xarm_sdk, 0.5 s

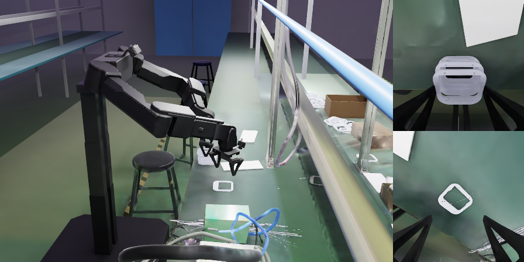R 525 -243 85, 0 0 -100, 71 -70 0, 99. L 426 14 57, -4 2 -100, -1 -100 -2, 87. Camera 560 -1766 809, -10 93 -34, 99 10 0
right.set_servo_cartesian([524.9, -242.6, 84.8, 179.9, -0.1, 45.3])
right.set_gripper_position(841)
left.set_servo_cartesian([425.8, 14.1, 56.7, -179.0, 2.3, -0.4])
left.set_gripper_position(740)

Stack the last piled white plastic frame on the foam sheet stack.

right.set_servo_cartesian([523.5, -242.0, 82.8, 180.5, 0.0, 45.1])
right.set_gripper_position(850)
left.set_servo_cartesian([430.6, 13.7, 60.4, -179.2, 1.3, 0.1])
left.set_gripper_position(682)
